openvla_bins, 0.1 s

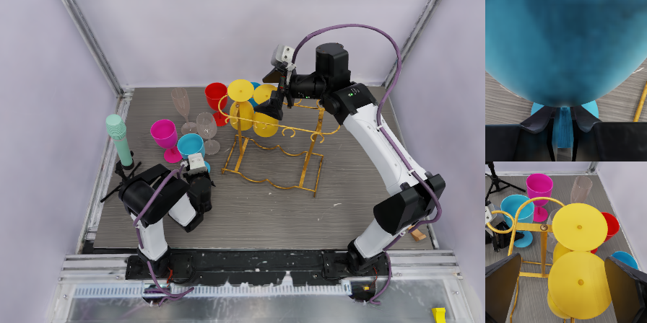R 52 -180 776, -92 -12 36, 24 -92 30, 87. L -156 16 1040, -20 -77 61, 98 -22 5, 9. Camera 965, -2 -50 -87

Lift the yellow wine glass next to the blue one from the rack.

129 128 130 125 129 129 255 128 128 129 129 128 128 0
